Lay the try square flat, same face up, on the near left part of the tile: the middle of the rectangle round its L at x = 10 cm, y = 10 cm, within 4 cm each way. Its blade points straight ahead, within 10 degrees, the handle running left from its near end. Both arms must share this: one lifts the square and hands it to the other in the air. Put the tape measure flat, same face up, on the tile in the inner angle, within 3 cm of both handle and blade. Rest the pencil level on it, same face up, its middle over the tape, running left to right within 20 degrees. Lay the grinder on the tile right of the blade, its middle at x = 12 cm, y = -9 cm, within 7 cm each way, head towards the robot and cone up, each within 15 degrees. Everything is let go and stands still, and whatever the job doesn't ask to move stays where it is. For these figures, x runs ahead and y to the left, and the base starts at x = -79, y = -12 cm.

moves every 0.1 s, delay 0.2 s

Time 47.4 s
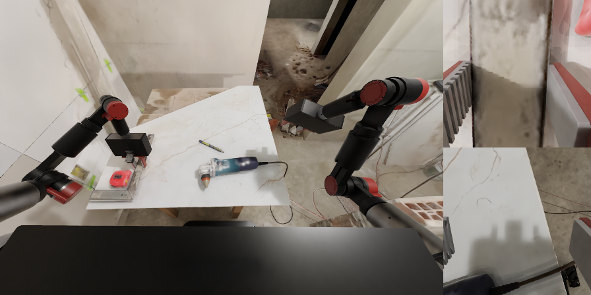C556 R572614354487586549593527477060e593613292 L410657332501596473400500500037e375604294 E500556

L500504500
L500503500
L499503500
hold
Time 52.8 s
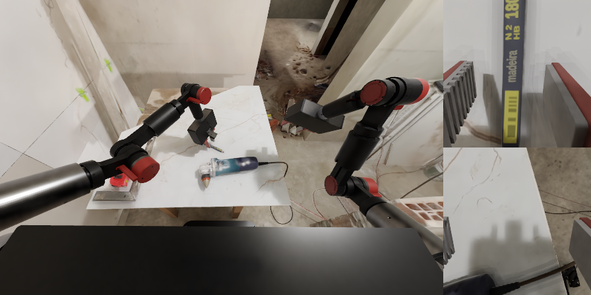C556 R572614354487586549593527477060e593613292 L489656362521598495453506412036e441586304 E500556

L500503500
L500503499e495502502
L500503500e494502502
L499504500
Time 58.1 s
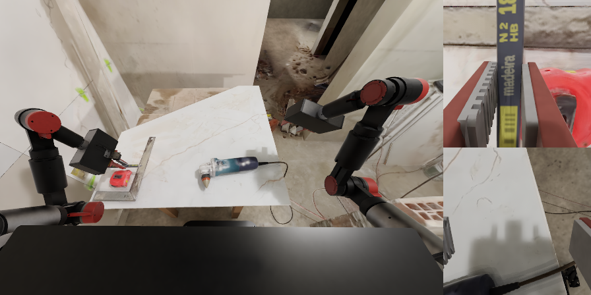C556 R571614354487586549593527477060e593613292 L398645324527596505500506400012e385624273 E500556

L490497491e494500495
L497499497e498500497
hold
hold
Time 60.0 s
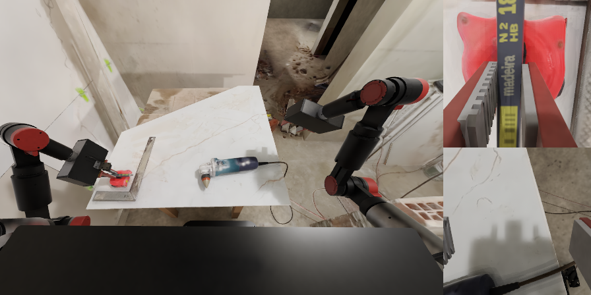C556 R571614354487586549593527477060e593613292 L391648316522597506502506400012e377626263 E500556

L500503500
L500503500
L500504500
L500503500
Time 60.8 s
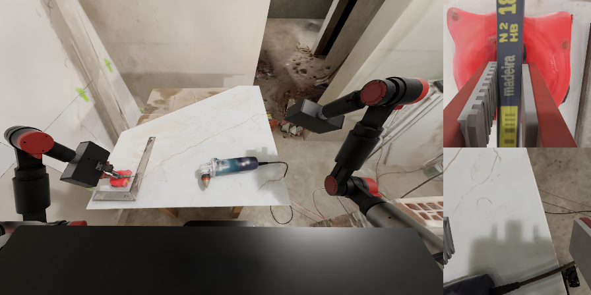C556 R571614354487586549593527477060e593613292 L391651316522597506502506400012e376626260 E500556

L500500500501500500530
L500500500501500500530
L500499500500500500523
L500499500500500500511
hold
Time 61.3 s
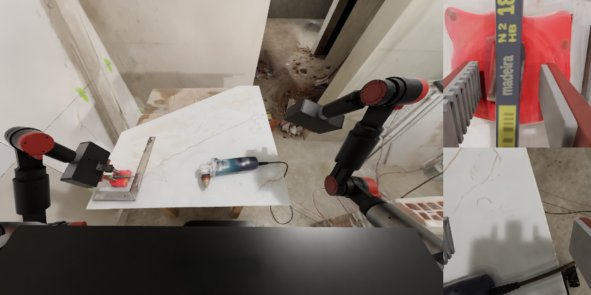C556 R571614354487586549593527477060e593613292 L391652316522597506502506400036e376626260 E500556

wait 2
L499494499
L497488499
L497486500
L497486500
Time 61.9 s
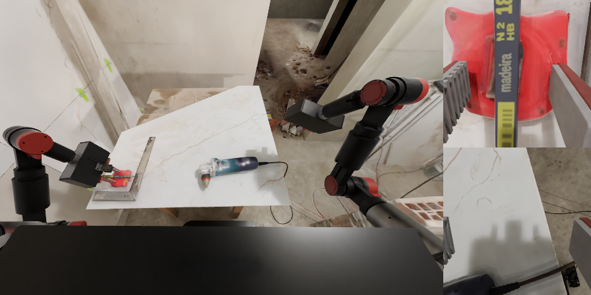C556 R571614354487586549593527477060e593613292 L391650315521597506501506400041e376626261 E500556

L497485499
L497485499
L497486500e489491506
L498486500e486490505
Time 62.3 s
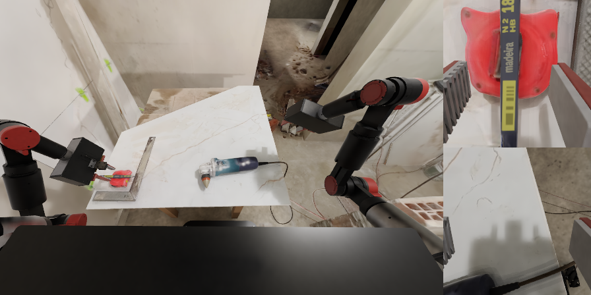C556 R571614354487586549593527477060e593613292 L390644315521597506501506400041e375624265 E500556

L498492499
L500498500
hold
hold
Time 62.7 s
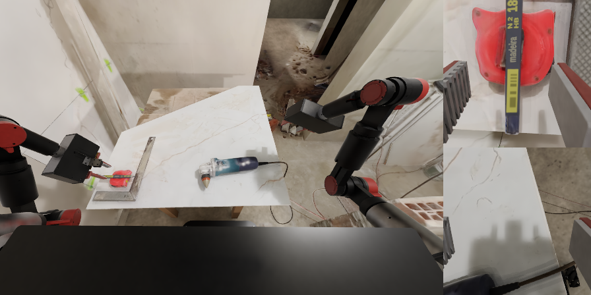C556 R571614354487586549593527477060e593613292 L389640315522597507501507400041e372621267 E500556

hold
L503501501e502500501
L511504503498498499500e507502504
L522508506497497499500e513503508
L534511510496498499500e520505511
L544513511495498499500e527505514
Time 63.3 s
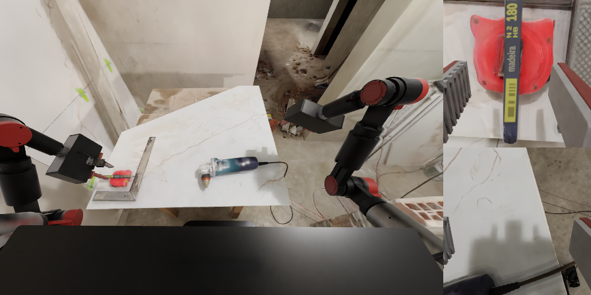C556 R571614354487586549593527477060e593613292 L392641316522597505503504400041e374622268 E500556

L553513513496497499500e533506515
L561511513497498500500e537505515
L567508512499498501500e541502517
L572504512501499501500e544500516
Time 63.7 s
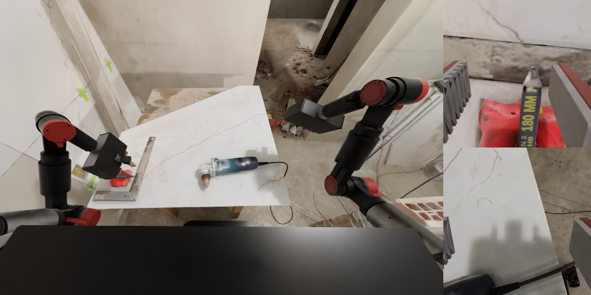C556 R571614354487586549593527477060e593613292 L412647321522597499508498400041e386624274 E500556

L575498510503500502500e546496517
L576491508505499502500e546493516
L573486507507499502500e545491513
L568483504509500501500e542489511
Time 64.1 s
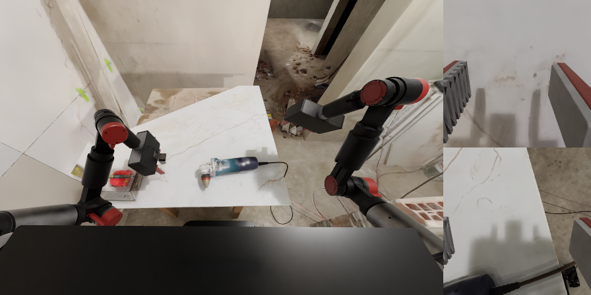C556 R572614354487586549593527477060e593613292 L444648325520598502510500401041e405624280 E500556

L562480502510500500500e538489508
L555479501510500500500e534488506
L545480500509500499500e528489505
L532483499507500499500e519492503
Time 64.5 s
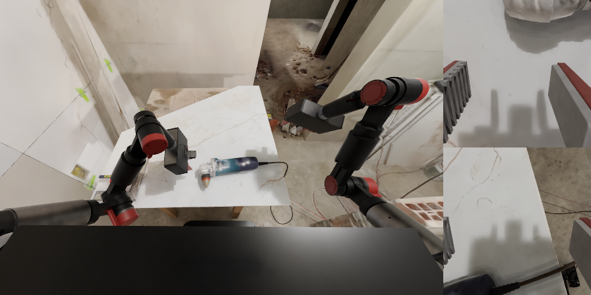C556 R572614354487586549593527477060e593613292 L472641327518597515512513402041e422620284 E500556

L518489499504501499500e511495501
L507496500e504498500
hold
hold
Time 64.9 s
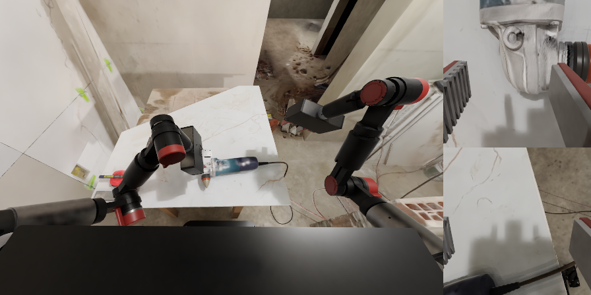C556 R572614354487586549593527477060e593613292 L485635326520595523511521403041e430617286 E500556

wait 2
L512505500503499499500e505503494
L538516499509499497500e514510480
L557519496513501495500e520514470
L547512495511502496500e517510475
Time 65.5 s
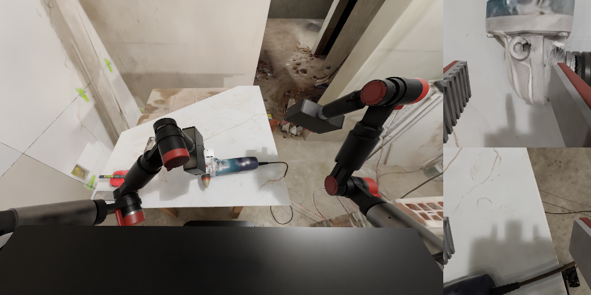C556 R572614354487586549593527477060e593613292 L489638327521594528513526404041e431618284 E500556

L520504496505501498500e507503489
L503500499
hold
hold
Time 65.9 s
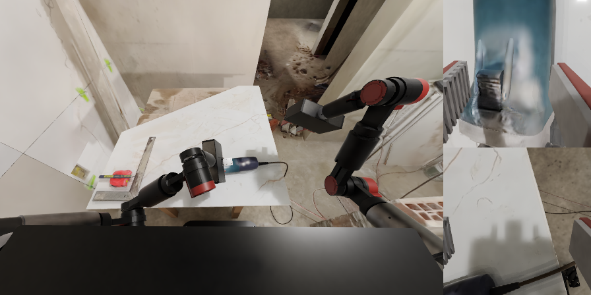C556 R572614354487586549593527477060e593613292 L504642325526589539512537408041e436622275 E500556

hold
L500505502499499500528
L501510503500499500528
L500506502500499500518e508504485
L500505503500499500506e512504482
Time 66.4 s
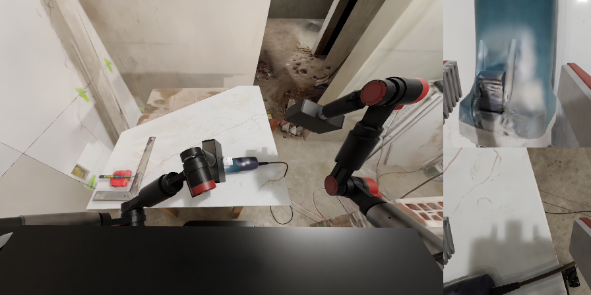C556 R572614354487586549593527477060e593613292 L505643326526589539513537408057e437622275 E500556

L503507502
L502507502
L501506503
L501506503e510502487
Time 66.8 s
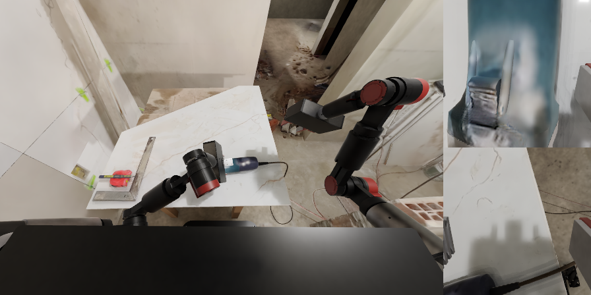C556 R572614354487586549593527477060e593613292 L505646327525588539514537408069e439624270 E500556

L502506502e512502484
L502505501
L501503502
L501503502
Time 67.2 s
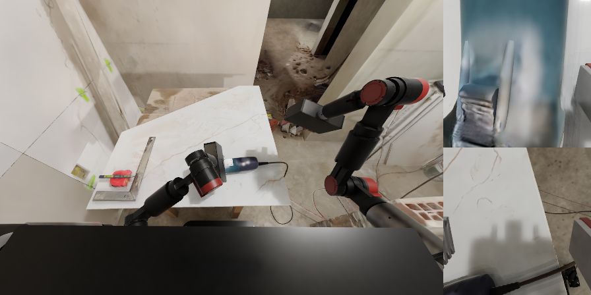C556 R572614354487586549593527477060e593613292 L505649328525588539514537408069e440625266 E500556

L502504502e508499491
L501503502e509500489
L501503500
L501503501
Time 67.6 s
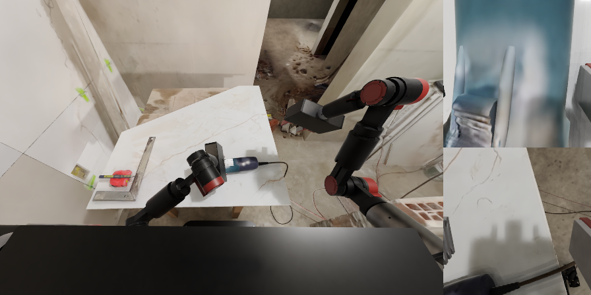C556 R572614354487586549593527477060e593613292 L506651329525589539514537408069e442625264 E500556

L501503501
L501503502
L501503502e506499495
L501503501e506499494
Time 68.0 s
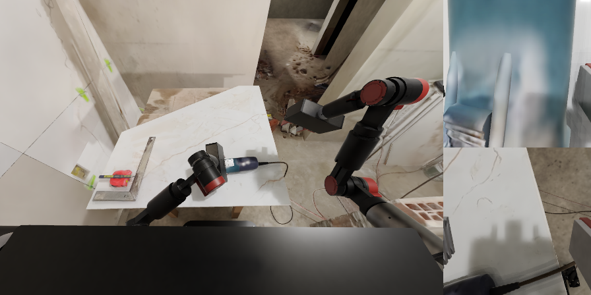C556 R572614354487586549593527477060e593613292 L506652329525588539514537408069e442625263 E500556

L502503501
L501503502
hold
hold
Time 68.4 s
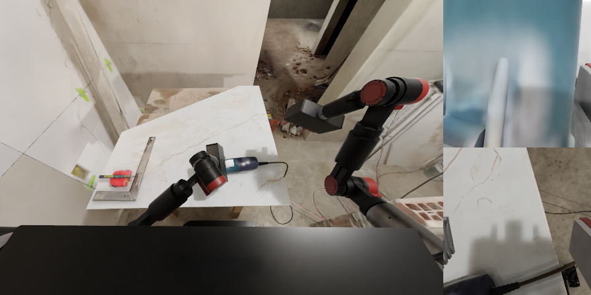C556 R572614354487586549593527477060e593613292 L507654330525589539514537408069e443625261 E500556

hold
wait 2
L501499500500500500460
L500500500500500501460
L500500500500500500460
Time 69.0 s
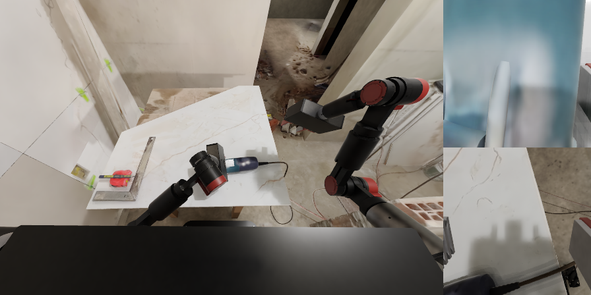C556 R572614354487586549593527477060e593613292 L507654330525589539514537408067e443625261 E500556

L501499500500500500460
L500499500500500500460
L500493500
L500488500
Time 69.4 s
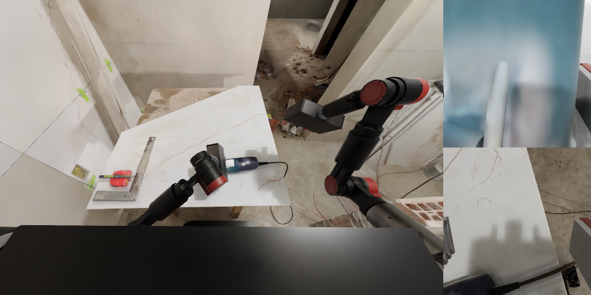C556 R572614354487586549593527477060e593613292 L507654330525589539514537408064e444625262 E500556

L500486500
L501484501
L501483502
L501484502
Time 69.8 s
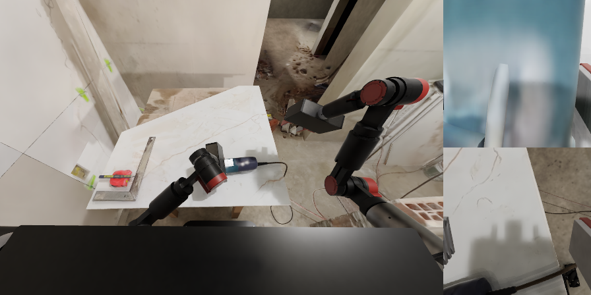C556 R572614354487586549593527477060e593613292 L506652329523590537514535407064e445624262 E500556

L501491501
L501496501
L501497501
L500498501
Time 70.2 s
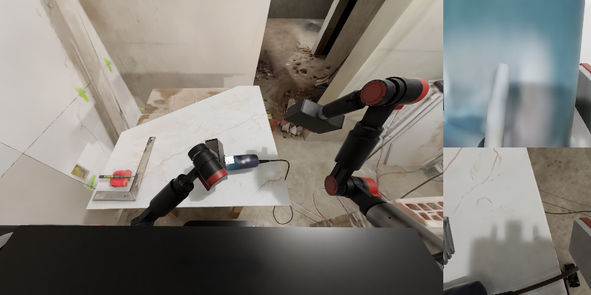C556 R572614354487586549593527477060e593613292 L506648329523590537514535407064e446622264 E500556

L500498501
L501497501
L501498501
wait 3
L497499500497498498490e499499502
L488499499491490493490e496500503
L478498498485482487490e492501504
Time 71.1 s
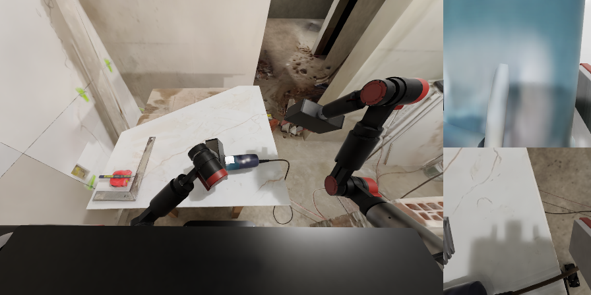C556 R572614354487586549593527477060e593613292 L506647329524590537515534407064e446622264 E500556

L472494497480477483490e489502506
L468488496478473480490e488502508
L467482495478473480490e487502507
L468478495480475481490e487501508
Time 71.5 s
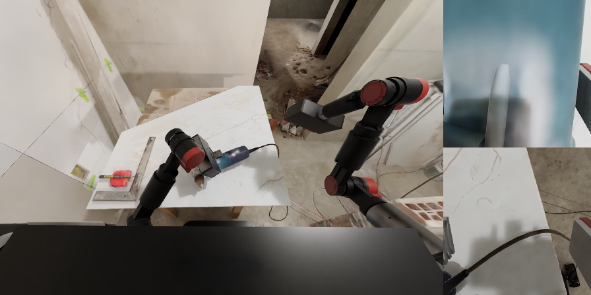C556 R572614354487586549593527477060e593613292 L496645328534591523547505412064e443623266 E500556

L472477496484479483490e488501506
L478481496489485487490e491501504
L487488497494491493490e495500502
L496495499497497497490e498499501
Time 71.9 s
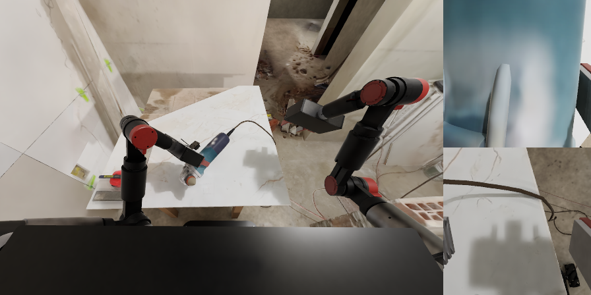C556 R572614354487586549593527477060e593613292 L482636327551585515572468438064e438624269 E500556

hold
hold
hold
hold
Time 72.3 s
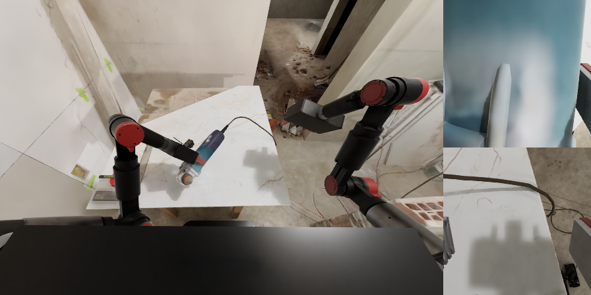C556 R572614354487586549593527477060e593613292 L480634327554583515573463443064e437624269 E500556

hold
hold
hold
hold
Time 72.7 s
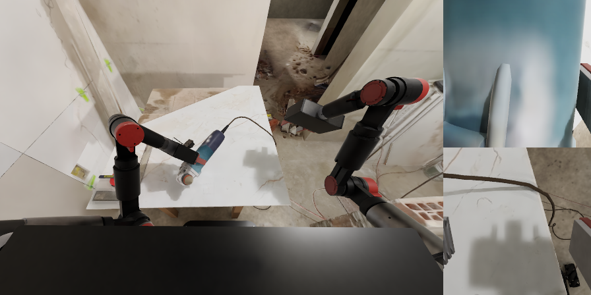C556 R572614354487586549593527477060e593613292 L480634327554583514573462443064e437624269 E500556

L497504500498497498490e496503497
L488514502494491493490e484511489
L475523503490483487490e470519479
L462526505487476483490e459522470
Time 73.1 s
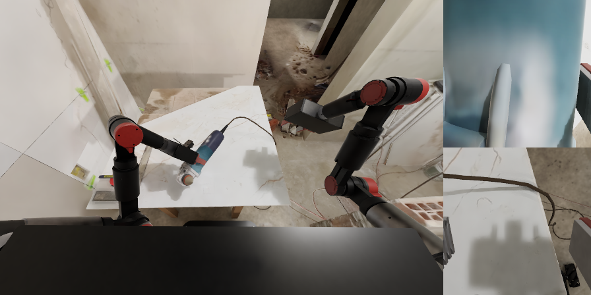C556 R572614354487586549593527477060e593613292 L479636327556582514574459447064e434626267 E500556

L452524506486473482490e454520464
L445516507488471483490e453516462
L445507506491474485490e456511463
L454500504495480488490e465505469
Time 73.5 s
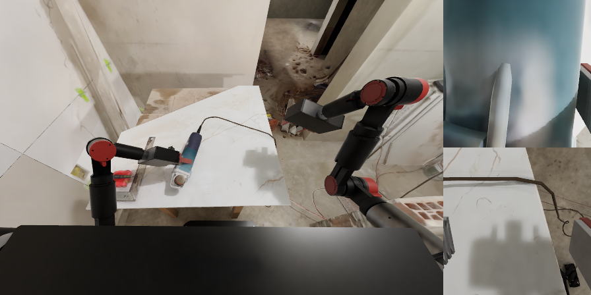C556 R572614354487586549593527477060e593613292 L462646330568569524573434485064e418634255 E500556

L471497502497488493490e479502480
L489498500499495497490e492500492
hold
hold
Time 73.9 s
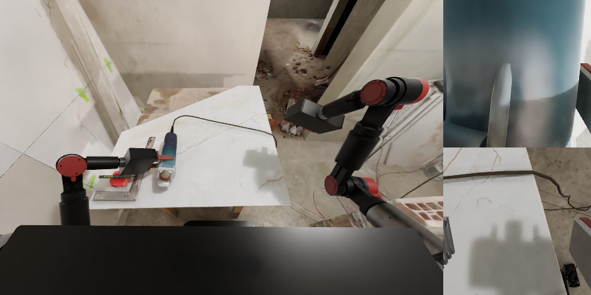C556 R571614354487586549593527477060e593613292 L445647332569562538564424508064e405636245 E500556

hold
hold
hold
hold
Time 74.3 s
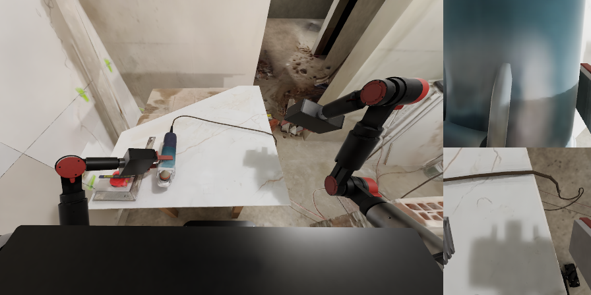C556 R572614354487586549593527477060e593613292 L445647331569562538564423508064e405636244 E500556

hold
hold
hold
L500502500
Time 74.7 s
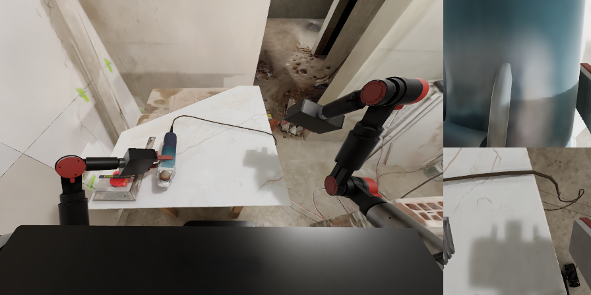C556 R572614354487586549593527477060e593613292 L445646332569561538563423508064e405636244 E500556

L501505500
L500505500
L500504500
L500504500
L500504500
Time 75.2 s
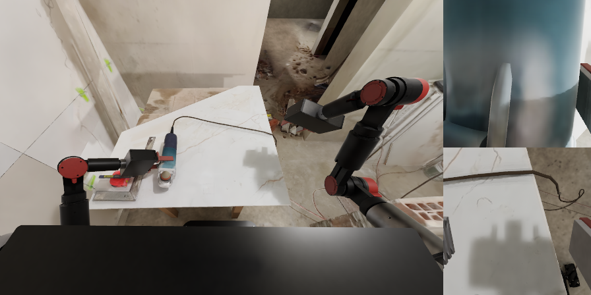C556 R572614354487586549593527477060e593613292 L445648332569561538563423509064e405636243 E500556

L500503500
L500503500
L500503500
L500504499
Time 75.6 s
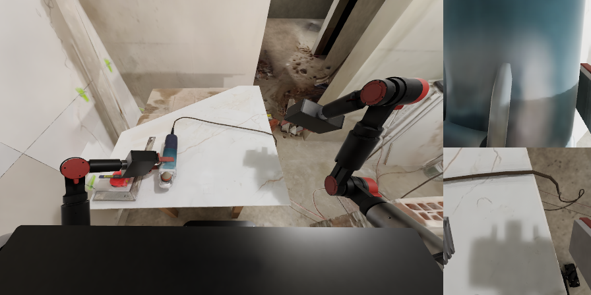C556 R572614354487586549593527477060e593613292 L445650331569561538563423508064e405637242 E500556

L500504500
L500504500
L500503500
L500503500
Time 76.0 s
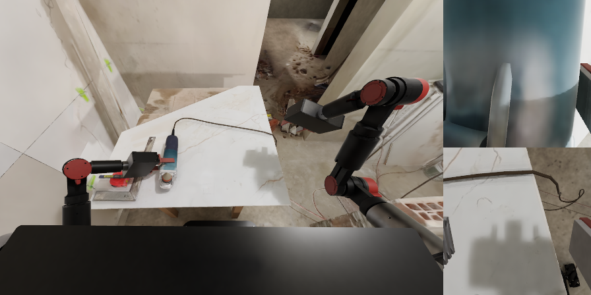C556 R572614354487586549593527477060e593613292 L445652331569561538563423508064e405637241 E500556

hold
hold
hold
hold
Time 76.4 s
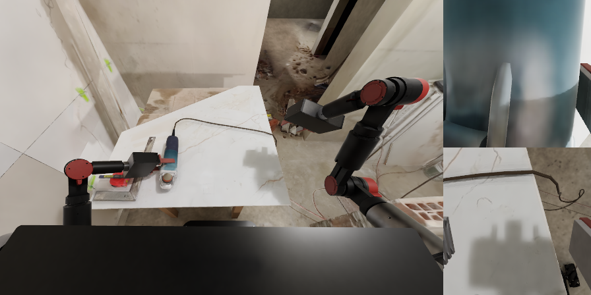C556 R572614354487586549593527477060e593613292 L445653331569561538563423509064e405637241 E500556

L500500499500501500514
L500500499500501500507
hold
L499501499
hold
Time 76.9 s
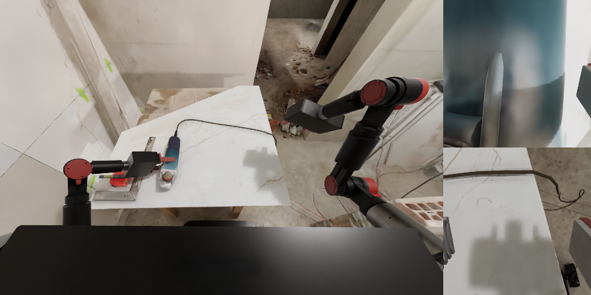C556 R572614354487586549593527477060e593613292 L446652332570560538562422508072e405637241 E500556

hold
L495496500
L490493499
L489491499
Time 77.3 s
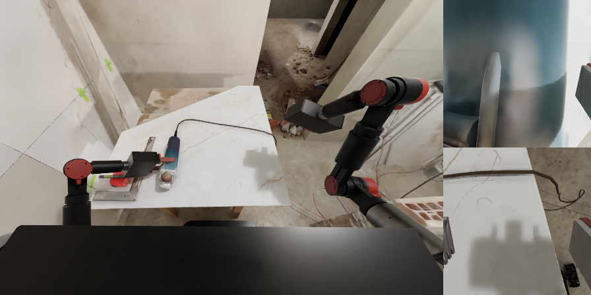C556 R572614354487586549593527477060e593613292 L445652332570560538562422508071e405637241 E500556

L489490500
L490490500
L494494500
L493494499
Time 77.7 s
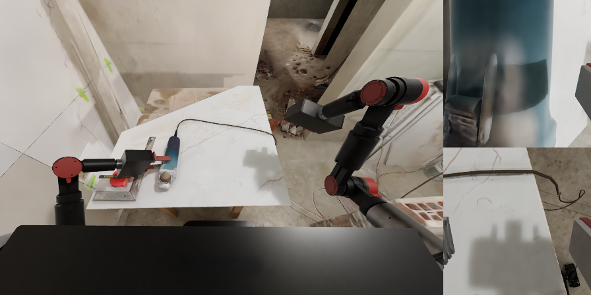C556 R572614354487586549593527477060e593613292 L441648332570560538562422508070e402636243 E500556

L490492499
L489491500
L489491499
L489491499
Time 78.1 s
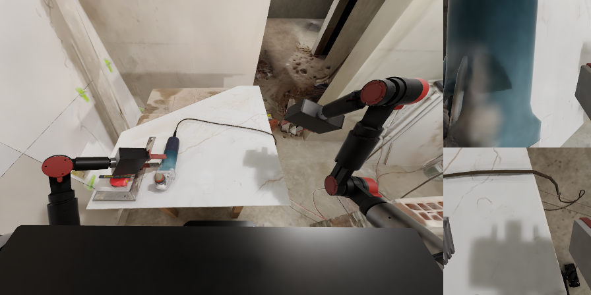C556 R572614354487586549593527477060e593613292 L438644332571560538562422507070e399636244 E500556

L493494500
L498498500
hold
hold
